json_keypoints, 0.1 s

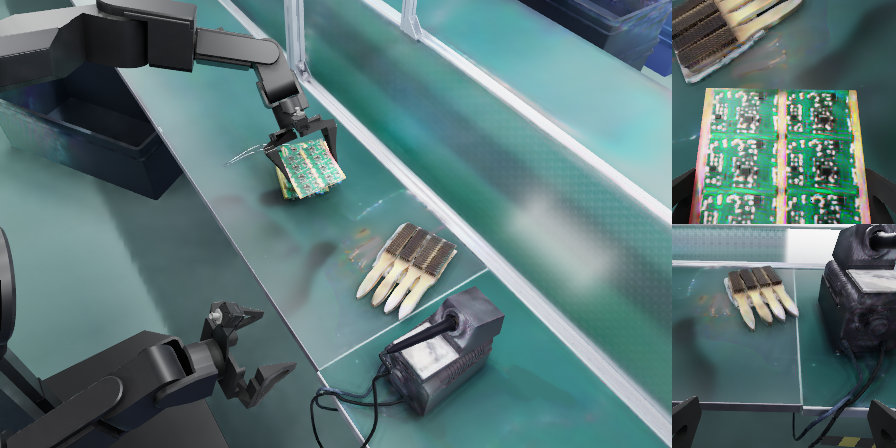R 300 -246 127, 93 0 -36, 0 -100 1, 99. L 549 60 111, 1 -67 -74, -98 15 -15, 97. Camera 164 -636 863, 35 55 -76, 85 -53 0
{"right": {"points": [188.1, -246.2, 170.0, 299.8, -186.6, 126.2, 300.4, -305.8, 127.6]}, "left": {"points": [547.4, 141.1, 199.5, 491.7, 69.0, 101.8, 606.2, 51.5, 119.8]}}

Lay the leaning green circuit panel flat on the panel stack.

{"right": {"points": [188.1, -246.1, 169.8, 299.8, -186.3, 126.0, 300.4, -305.6, 127.4]}, "left": {"points": [566.1, 170.9, 207.5, 521.3, 97.4, 110.0, 619.4, 84.3, 126.4]}}
